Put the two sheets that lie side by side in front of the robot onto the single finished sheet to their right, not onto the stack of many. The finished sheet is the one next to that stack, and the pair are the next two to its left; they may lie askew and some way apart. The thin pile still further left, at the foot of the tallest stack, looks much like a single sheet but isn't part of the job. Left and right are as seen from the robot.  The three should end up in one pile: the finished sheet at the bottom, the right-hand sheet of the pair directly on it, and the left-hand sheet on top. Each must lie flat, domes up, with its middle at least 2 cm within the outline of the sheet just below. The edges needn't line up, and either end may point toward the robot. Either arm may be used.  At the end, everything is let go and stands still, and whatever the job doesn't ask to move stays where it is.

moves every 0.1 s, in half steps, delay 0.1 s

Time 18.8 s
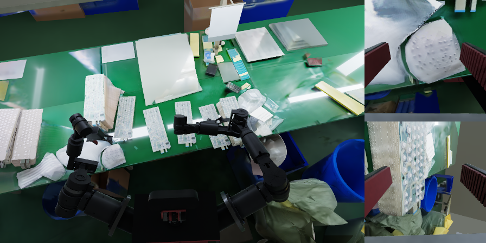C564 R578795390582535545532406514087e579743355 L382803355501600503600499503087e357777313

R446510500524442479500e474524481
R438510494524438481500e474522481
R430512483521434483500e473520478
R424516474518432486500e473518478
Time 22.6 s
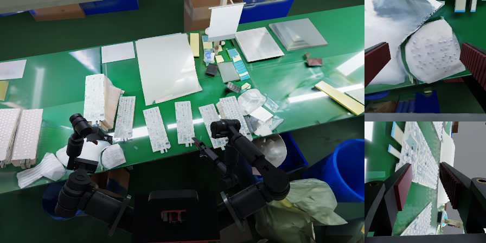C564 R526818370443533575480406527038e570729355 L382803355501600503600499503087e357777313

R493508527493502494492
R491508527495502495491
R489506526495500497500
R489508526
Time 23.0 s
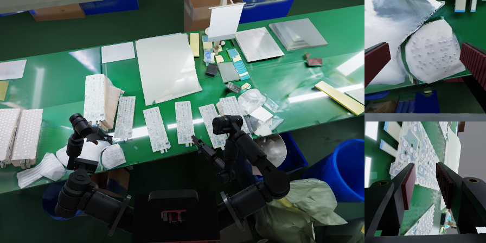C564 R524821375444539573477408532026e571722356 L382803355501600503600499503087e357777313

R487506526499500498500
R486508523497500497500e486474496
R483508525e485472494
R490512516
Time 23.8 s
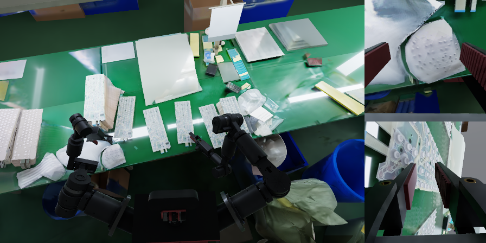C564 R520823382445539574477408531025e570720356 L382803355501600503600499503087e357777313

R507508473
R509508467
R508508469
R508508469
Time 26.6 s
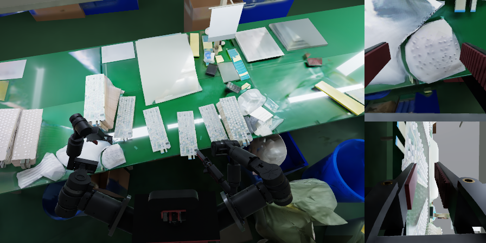C564 R532822347440511580494401509024e577768339 L382803355501600503600499503087e357777313

R520504478505500505500
R513512481507500506500
R508518484507500506500
R504524491507500506500e546534481
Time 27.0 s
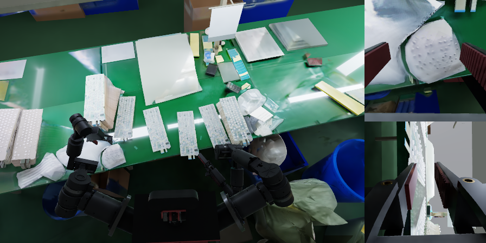C564 R535824344440505580498400504024e583775336 L382803355501600503600499503087e357777313

R503526497507500504500e554532483
R502522509505502503500
R493516513
R489508520
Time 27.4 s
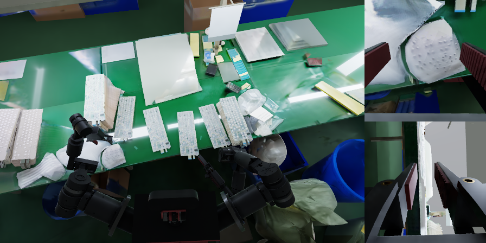C564 R534828344440500580501400501024e589779334 L382803355501600503600499503087e357777313

R486502523e518494511
R483500525e520494511
R485500525
R488498522
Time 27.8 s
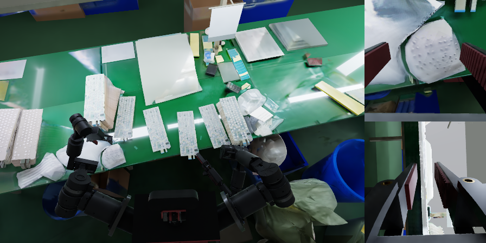C564 R531829348440500580501400501024e591778335 L382803355501600503600499503087e357777313

R489498520
R490500516
R496500507502500501492e514502502
R500498500502500501492e519506499
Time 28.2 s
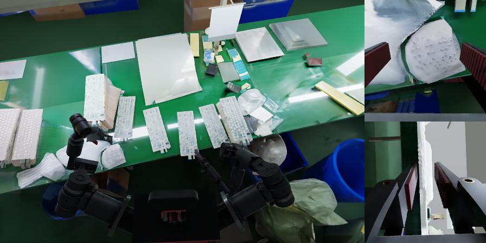C564 R529828351440499580501400500023e591776337 L382803355501600503600499503087e357777313

R504500499500500500485
R502500501500500500489
R500500500500500500491
hold
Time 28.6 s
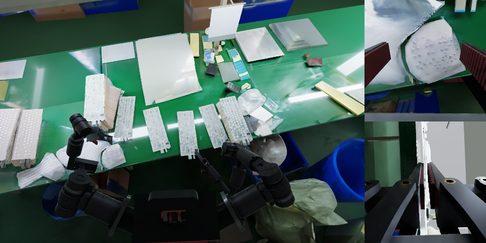C564 R529828351440499580501400500004e593776337 L382803355501600503600499503087e357777313

R500488500
R500478500
R499472502
R499470502
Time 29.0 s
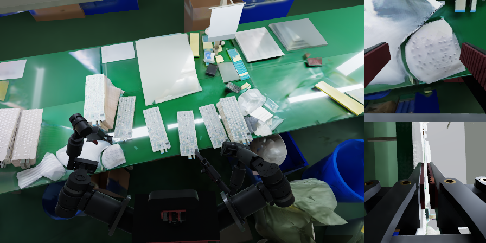C564 R529825351440500580501400500004e592775338 L382803355501600503600499503087e357777313

R502470501
R500470500e505490512
R500484500e509494506
R501496502
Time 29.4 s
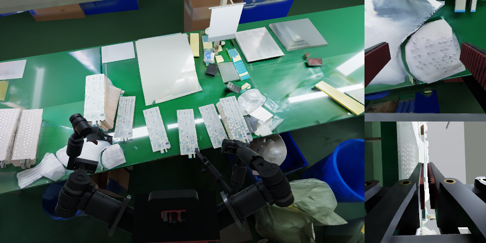C564 R529820351440500580501400500004e593773341 L382803355501600503600499503087e357777313

hold
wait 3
R523504508502500501496e515500504
R583512530506496502496e557498513
R656520543508490502496e606490520
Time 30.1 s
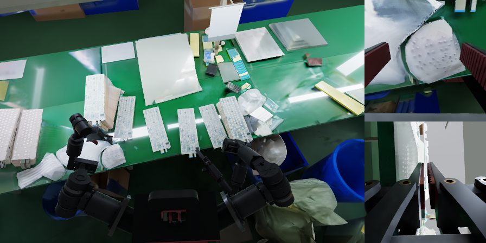C564 R535821354439497579503400499004e600772342 L382803355501600503600499503087e357777313

R707518540507484498496e637480520
R716512520502478494496e641468515
R688502502496478493496e620466507
R624498494496484493496e578474502
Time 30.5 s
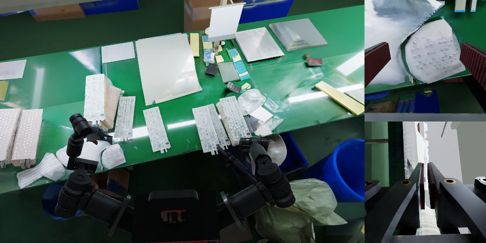C564 R576823359429498570502400499004e620768345 L382803355501600503600499503087e357777313

R553498495499494496496e533488500
R513500499
hold
hold
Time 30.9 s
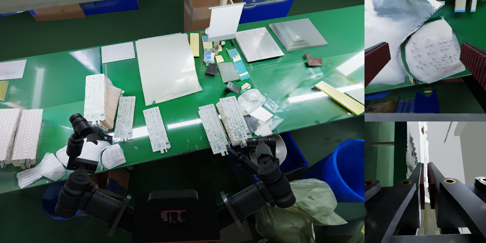C564 R583823358427499568501400500004e628766345 L382803355501600503600499503087e357777313

hold
R504506499
R509512498
R506510500
R504510499
R506512500
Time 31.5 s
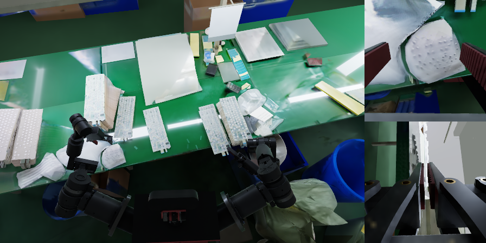C564 R584825358427499568501400499004e629767344 L382803355501600503600499503087e357777313

R506510500
R504510499
R502512499
R500508500
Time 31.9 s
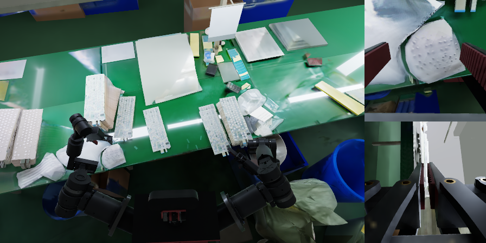C564 R585827358427499568501400499004e629768343 L382803355501600503600499503087e357777313

R500502500500498500515
R500498500500498500515
R500494500500500500529
R500490500500500500520
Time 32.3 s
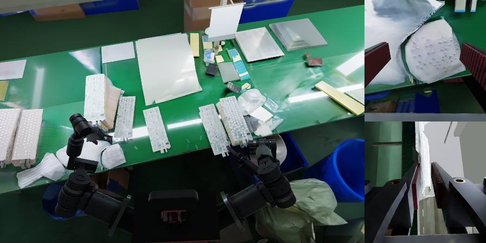C564 R585827358426499568501400500022e629768343 L382803355501600503600499503087e357777313

R500486500500500500528
R500484500500500500519
R500482500500500500525
R500482500500500500516
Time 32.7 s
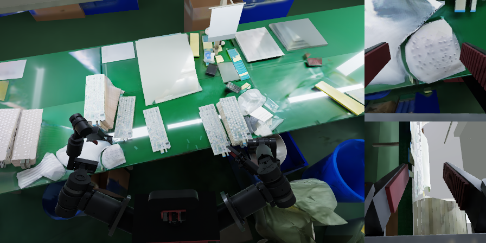C564 R584824357426499568501400500053e629767344 L382803355501600503600499503087e357777313

R500490500500500500510
hold
hold
hold
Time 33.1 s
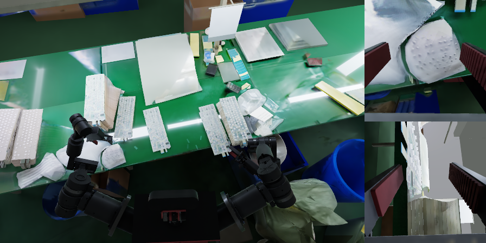C564 R584823357426499568501400500062e629768343 L382803355501600503600499503087e357777313

R500504461e501522482
R505506388e504562445
R510506370e505570433
R507506427495500503500e504538462
R501502482
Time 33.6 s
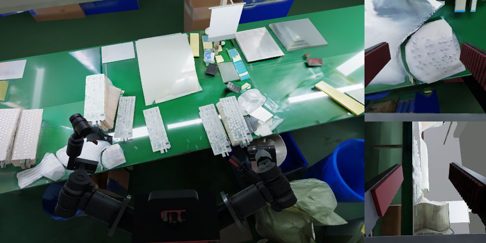C564 R586823339426499568500400500062e630775336 L382803355501600503600499503087e357777313

hold
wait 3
R494504500e498500499
R476514504501504496500e494502500
R448526507502510492500e486506498
